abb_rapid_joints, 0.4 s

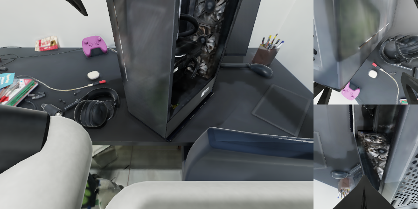R joints 6 154 56 -93 58 -32 -82, 530 -144 429, 27 3 -96, 61 77 19, 0. L joints -3 127 47 -113 54 -15 -80, 488 200 408, 26 -24 -93, -76 54 -36, 90. Torso joints 571. Base. Camera 65 62 491, 70 0 -72, 0 -100 0
T_ROB_R: MoveAbsJ [6.1,153.9,56.2,-93.3,58.4,-31.7,-81.9], vmax, fine, tool0;
T_ROB_R: g_MoveTo 0.0;
T_ROB_L: MoveAbsJ [-3.5,127.4,47.2,-113.1,53.6,-14.9,-80.2], vmax, fine, tool0;
T_ROB_L: g_MoveTo 90.0;
Set_torso [571.5];
Set_base [0.0,0.0,0.0];

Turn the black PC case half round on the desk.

T_ROB_R: MoveAbsJ [10.5,157.1,55.4,-85.5,58.9,-35.5,-82.3], vmax, fine, tool0;
T_ROB_L: MoveAbsJ [-4.6,127.7,45.2,-113.3,53.8,-15.7,-80.1], vmax, fine, tool0;
T_ROB_L: g_MoveTo 89.6;
